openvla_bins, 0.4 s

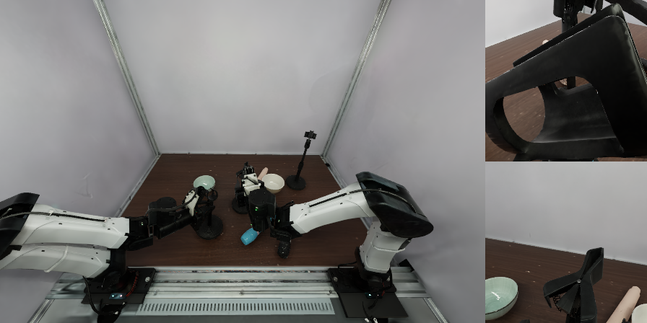R 12 73 619, -23 -57 79, 97 -18 15, 58. L -124 169 625, 69 -19 70, 69 48 -54, 24. Camera 670, 2 -79 -62

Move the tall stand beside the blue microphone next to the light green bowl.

132 154 147 130 124 130 161 133 126 130 123 162 151 0
